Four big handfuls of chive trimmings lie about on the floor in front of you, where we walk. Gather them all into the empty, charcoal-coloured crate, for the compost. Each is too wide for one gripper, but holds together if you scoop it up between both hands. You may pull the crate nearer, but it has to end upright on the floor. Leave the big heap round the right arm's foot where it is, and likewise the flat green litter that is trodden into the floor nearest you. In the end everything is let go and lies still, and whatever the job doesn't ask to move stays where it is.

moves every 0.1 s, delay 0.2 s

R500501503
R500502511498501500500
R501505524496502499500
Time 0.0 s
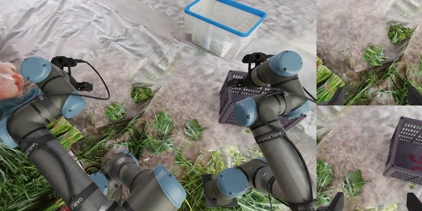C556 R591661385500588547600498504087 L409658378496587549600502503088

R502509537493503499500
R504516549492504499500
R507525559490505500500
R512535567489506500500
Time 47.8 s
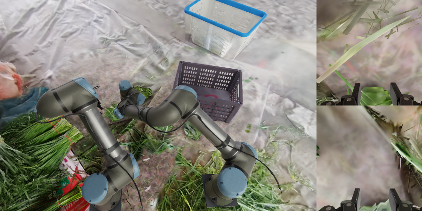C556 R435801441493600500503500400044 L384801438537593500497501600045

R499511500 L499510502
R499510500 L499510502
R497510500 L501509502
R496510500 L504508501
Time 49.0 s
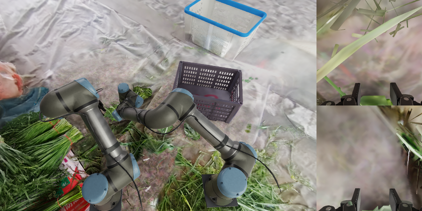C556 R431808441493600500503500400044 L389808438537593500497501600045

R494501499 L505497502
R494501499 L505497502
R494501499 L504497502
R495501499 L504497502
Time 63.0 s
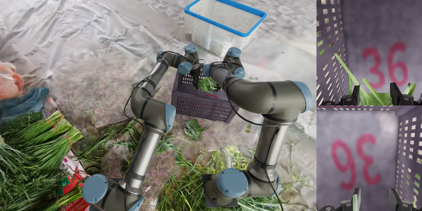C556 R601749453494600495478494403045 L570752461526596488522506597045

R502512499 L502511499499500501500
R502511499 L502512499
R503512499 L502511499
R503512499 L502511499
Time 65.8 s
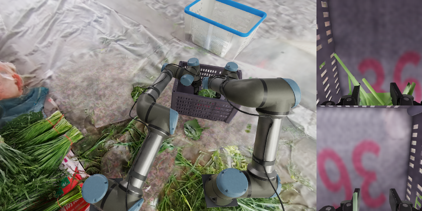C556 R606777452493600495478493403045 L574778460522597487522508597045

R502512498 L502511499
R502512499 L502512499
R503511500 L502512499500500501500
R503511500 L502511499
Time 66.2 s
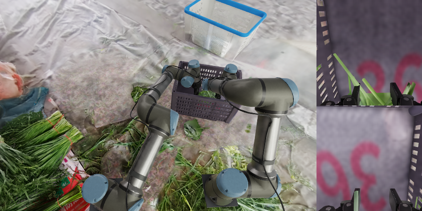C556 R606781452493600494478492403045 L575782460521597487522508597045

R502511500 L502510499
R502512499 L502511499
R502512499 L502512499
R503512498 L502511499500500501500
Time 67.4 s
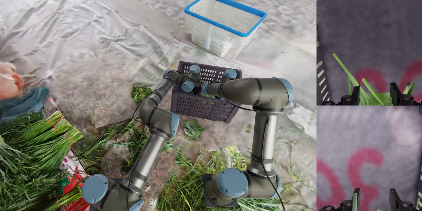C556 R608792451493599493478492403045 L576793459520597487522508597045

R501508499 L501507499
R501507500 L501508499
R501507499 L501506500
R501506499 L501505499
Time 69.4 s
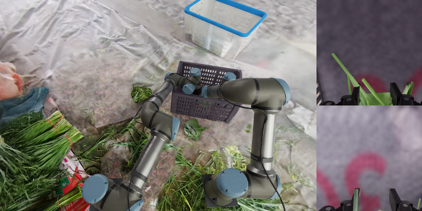C556 R609799451493599493478491403045 L578800459518597487522509597045

hold
hold
hold
hold
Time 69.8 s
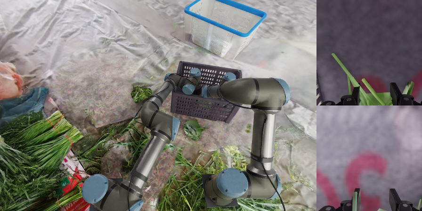C556 R609799451493599493478492403045 L578800459518597486522509597045

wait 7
R501500500 L496499502
R503499500 L491499503
R503499499500500500517 L488498504500500500517
R504498499500500500517 L487498504500500500517
R503498500500500500533 L488498503500500500531
R504497500500500500520 L488499503500500500519
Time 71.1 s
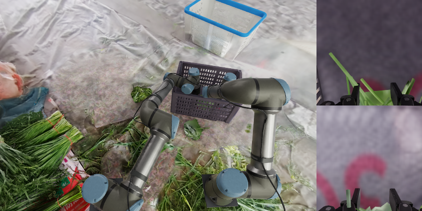C556 R610799450493599493478491403057 L575799459518597487522509597059

R501492501500500500526 L491494502500500500525
R500486501500500500514 L494488502501500500513
R497476503501500499510 L495480502501500500510
R496471503 L494476502
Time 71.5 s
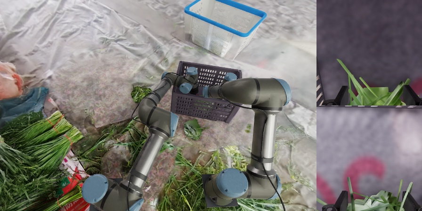C556 R611798450492599492478491403087 L572797460518597487522509597088

R494460503502500499500 L492465503501500499500
R494453502502500499500 L491457502
R492442503503500498500 L490446503502500498500
R491439503502500498500 L489442503502500499500
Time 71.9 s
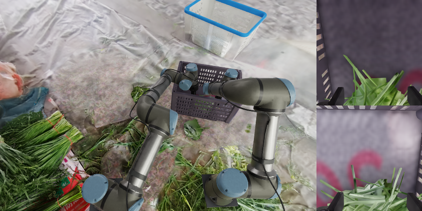C556 R609785451493600494477493403088 L569785461519597488522507597088

R490435503503500498500 L488440503503500499500
R491436504 L488440504502500499500
R491435502503500499500 L487441501502500498500
R490436500502500499500 L486440500
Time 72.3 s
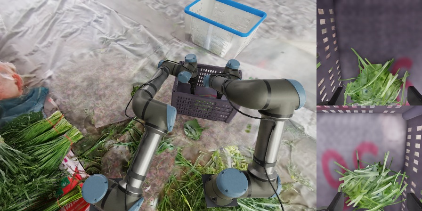C556 R605763451495600497477496403088 L566763462521597491522504598088

R486437494503500499500 L484441494502500499500
R484439490 L481443490
R481442480502500501500 L477447480502500500500
R479446474502500501500 L474449475
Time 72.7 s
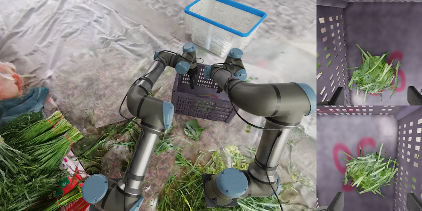C556 R601741450496600500477499403088 L560742460522597493522502598088

R475451467502500503500 L471456468
R474455463501500503500 L470458466
R474458460501500503500 L469461463
R474459459501500503500 L469462462500501501500
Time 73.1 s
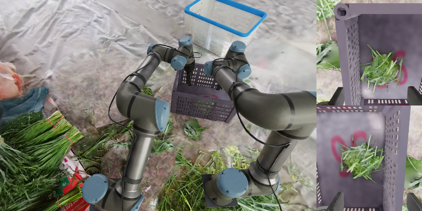C556 R593723439493600501477500403088 L551724449522597494522501598088

R474459459501500503500 L469462462
R473459459501500504500 L469463461
R473459460501500503500 L469462461
R473459459501500503500 L469462461500500501500
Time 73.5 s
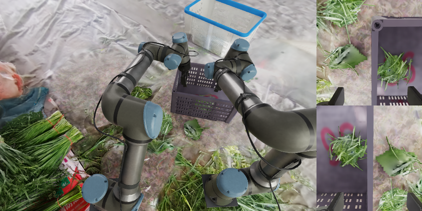C556 R583708424489599502477500403088 L540710435521598494523501597088

R474459459501500503500 L469462462
R474460459501500504500 L469463462
R474460460501500504500 L469463462
R474460459501500503500 L469463461501500501500
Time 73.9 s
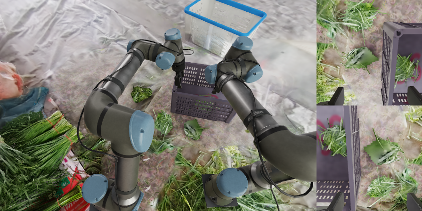C556 R574694409485599503477500403088 L529695420521598495523501597088

R476463462501500503500 L472466465
R478466466501500503500 L475469468
R487480480 L485483482
R495490492 L493494492
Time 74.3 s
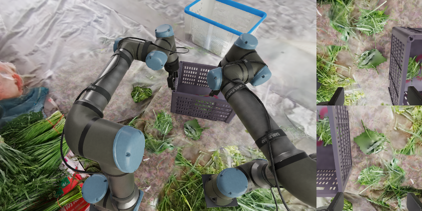C556 R565681395481598504477499403088 L519682407520598496523500597088

L499502501
L499502501
hold
L499502501
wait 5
L499504502
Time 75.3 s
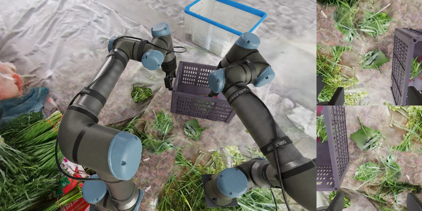C556 R563678393480598505477500403088 L518680405520598496523500597088

L497517509500499500500
L494536518500498500500
L490555525500496500500
L485571529499495500500
L479584529500494500500
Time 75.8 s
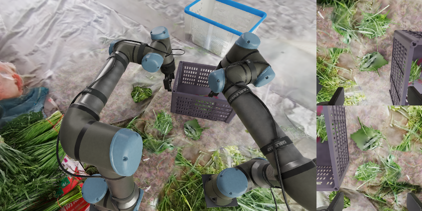C556 R563678393480598505477500403088 L516691410520598496521500598088

L474595525500494499500
L470600518500493499500
L466603510499493499500
L464602501500493500500
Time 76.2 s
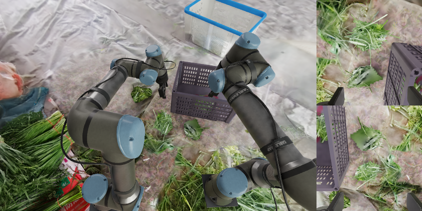C556 R563678393480598505477500403088 L506725419521598497513500599088

L463598491500493499500
L464589482500493499500
L466579476500493499500
L470568472500494500500
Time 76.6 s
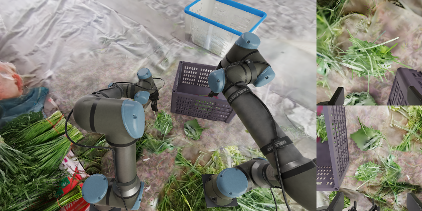C556 R563678393480598505477500403088 L493761417522598499504500600088

L475556472500494500500
L480543474500495499500
L485530479500496499500
L491517486
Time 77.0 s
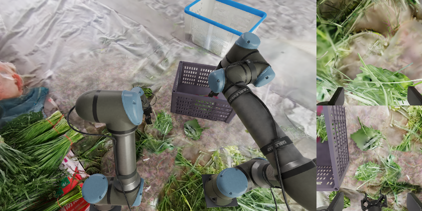C556 R563678393480598505477500403088 L483783407522598501496500600088

L497507494
hold
hold
hold
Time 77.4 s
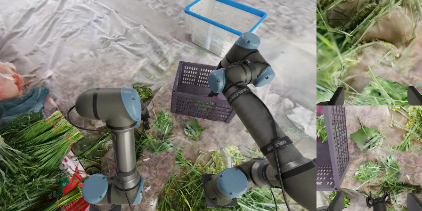C556 R563678393480598505477500403088 L481787403523597501494500600088

hold
R498503502
R493512510500499500500
R486527521500498500500
R478543530500496500500
R471557535500495500500
R466569537500494500500
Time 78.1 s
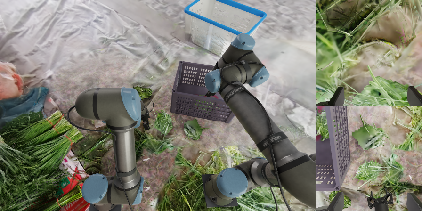C556 R559686399480598505479500402088 L481787403523597501495500600088

R463581536499494500500
R463589531499494501500
R463596524499493501500
R465600516500493501500
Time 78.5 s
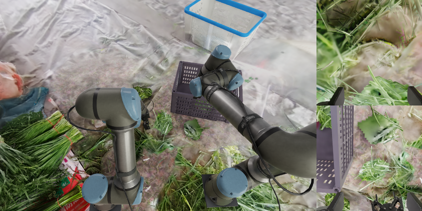C556 R547713413479598503486500401088 L481787403523597501494500600088

R467601507500493500500
R471598498500493500500
R476592490499493500500
R482585484499493501500
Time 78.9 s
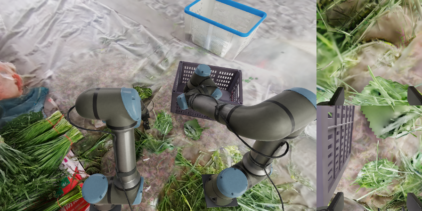C556 R534749417478598502495500400088 L481787403523597501494500600088

R487576480499494501500
R491564479500495500500
R494551480500496500500
R496538484500497500500
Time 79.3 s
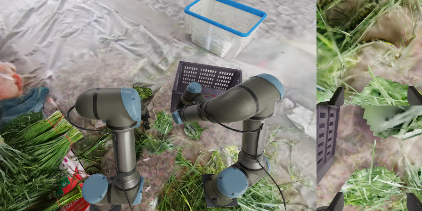C556 R529777411478597500502500400088 L481787403523597501494500600088

R498524489
R499511494
R500503497
R500501498
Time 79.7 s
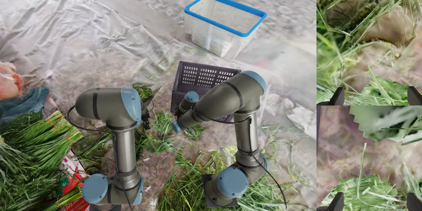C556 R528787407478597499505500400088 L481787403523597501494500600088

R500501498
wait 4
R501502503500499500468 L502501503500499500468
R502503507500498500468 L504503506500499500468
R503503511500498500469 L506503508500498500470
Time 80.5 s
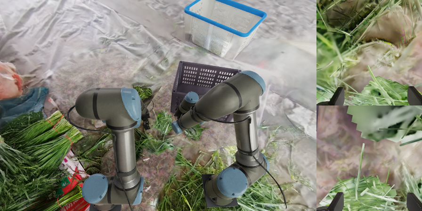C556 R528787406478597499505500400087 L481787404523597501494500600086

R503503511500498500485 L506503507500499500486
R503503510 L506503507501498500500
R503504509 L505503507
R503506507500499500488 L504506505500499500488
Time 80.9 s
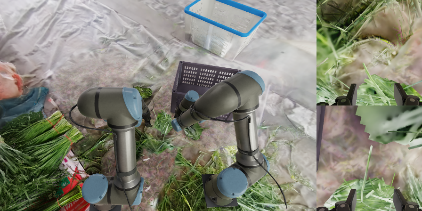C556 R529789410477597499508500400056 L483788406523597502492500600056

R502509506500499500488 L503508504500499500488
R502510505500499500488 L502511502500499500489
R502510505 L502510503
R502510504 L502510503
